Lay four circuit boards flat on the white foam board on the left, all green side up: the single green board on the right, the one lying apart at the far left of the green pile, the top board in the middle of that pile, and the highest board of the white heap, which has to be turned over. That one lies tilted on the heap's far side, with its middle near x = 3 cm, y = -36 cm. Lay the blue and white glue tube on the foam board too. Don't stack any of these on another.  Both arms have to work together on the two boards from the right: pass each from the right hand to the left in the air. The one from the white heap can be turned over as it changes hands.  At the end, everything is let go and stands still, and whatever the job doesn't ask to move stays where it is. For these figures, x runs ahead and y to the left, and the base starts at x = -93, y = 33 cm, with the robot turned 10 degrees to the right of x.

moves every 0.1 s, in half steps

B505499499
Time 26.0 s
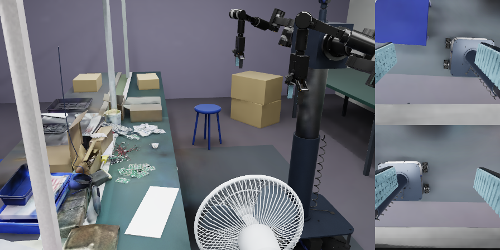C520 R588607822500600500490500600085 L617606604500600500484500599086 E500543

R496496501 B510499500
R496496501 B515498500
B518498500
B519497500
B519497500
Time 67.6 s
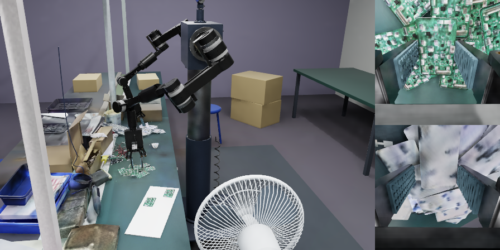C520 R417712812529595505552479583051 L430714663508599490401506487043 E500543

R500500500500500500485
hold
hold
hold
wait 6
R500496500500500500505
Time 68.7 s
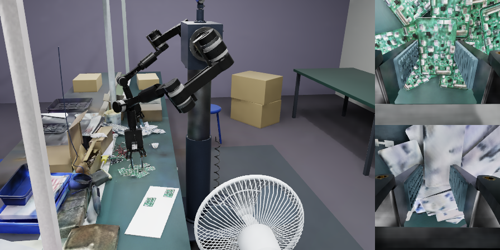C520 R416712812529595505552480583033 L430714663508599490401506487043 E500543

R498492500500500500505
R497488504500502500527
R499488506500502500525
R501492506500500500518
R503494506500500500505
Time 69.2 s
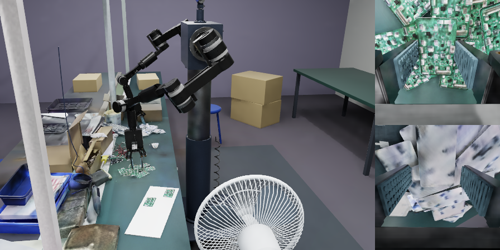C520 R417710813530595505552479583059 L430714663508599490401506487043 E500543

R501496504
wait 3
R500500500
R500502500
R500502500
R500504500
R502504498
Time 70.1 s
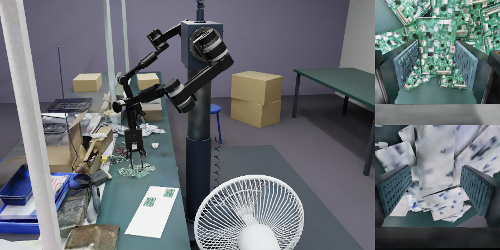C520 R417710813530595505552479582059 L430714663508599490401506487043 E500543

hold
R500504498
R500506500
R500504500
R502504500
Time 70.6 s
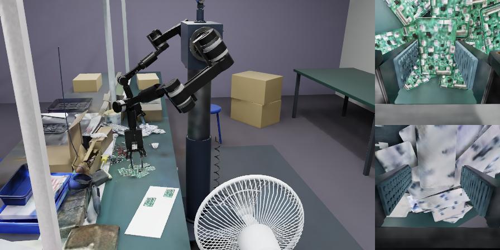C520 R417711813529595505553479582059 L430714663508599490401506487043 E500543

R502504500
R500504500
R500504500
R502504500
R502504498
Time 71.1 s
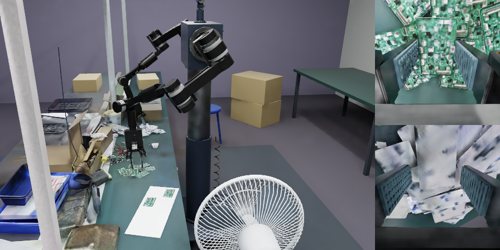C520 R417712813529595505553479582059 L430714663508599490401506487043 E500543

hold
R500504500
R500504500
R502504500
R500500500
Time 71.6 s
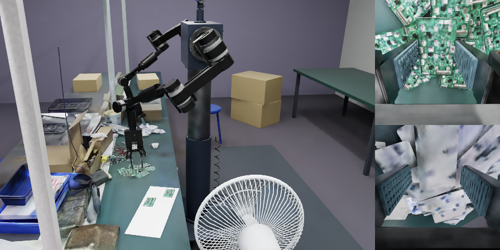C520 R417712813529595505553479582059 L430714663508599490401506487043 E500543

R500500500
R500500500
hold
R500500500500500500491
R500500500500500500491
R500500500500500500477
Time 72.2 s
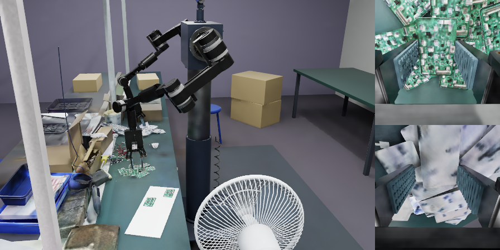C520 R417712812529596505553480583048 L430714663507599490401506487043 E500543

R502502502500500500485
R504502503500500500491
hold
R499500504
hold
